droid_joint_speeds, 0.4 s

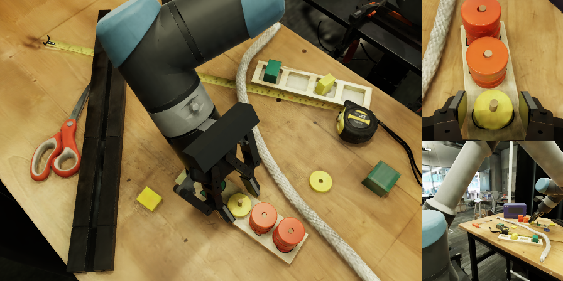R joints -200 -56 91 -108 -56 -119, 649 54 39, -4 61 -79, 100 6 0, 46. Camera 780 149 538, -30 -35 -89, -75 67 -1

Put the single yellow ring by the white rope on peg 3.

[0.00, -0.09, -0.05, 0.14, 0.00, 0.00, 0.46]
